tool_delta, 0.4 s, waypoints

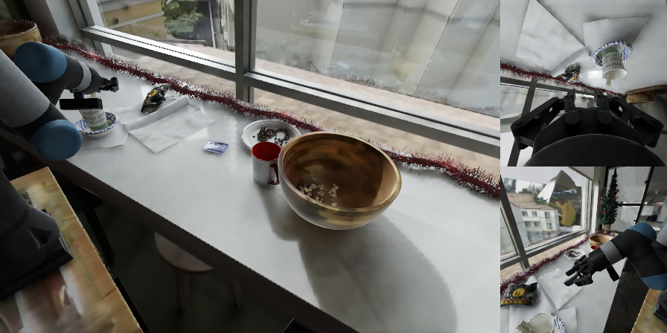R -430 375 757, -7 58 81, -100 0 -9, 40. Camera 587, 1 67 74, 100 -2 0

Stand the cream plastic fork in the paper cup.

done
